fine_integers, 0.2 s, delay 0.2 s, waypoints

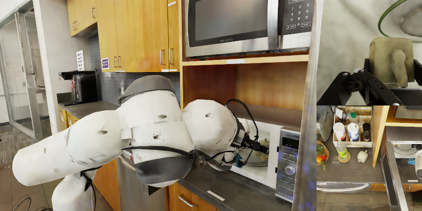R 676 -358 136, 75 -49 -45, 54 84 -3, 65. Camera -231 -559 504, 74 65 -19, 65 -76 -4
67581,-35827,13650,5611,19817,-3831,6472

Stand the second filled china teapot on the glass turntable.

70362,-34600,12332,5249,19913,-3222,2518
